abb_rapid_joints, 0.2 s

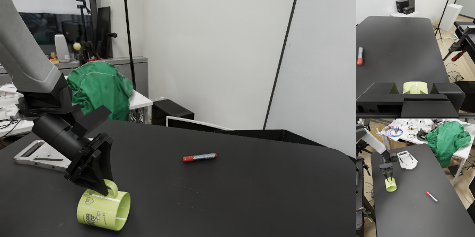R joints 9 122 61 -42 53 104, 309 -63 108, -1 -80 -59, -100 0 3, 25. Camera -21 -287 464, 89 17 -43, 20 -98 4
MoveAbsJ [8.6,122.3,61.4,-42.1,52.5,104.1], vmax, fine, tool0;
g_MoveTo 24.5;

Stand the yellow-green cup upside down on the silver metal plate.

MoveAbsJ [8.8,122.3,61.4,-41.9,53.6,105.3], vmax, fine, tool0;
g_MoveTo 25.6;
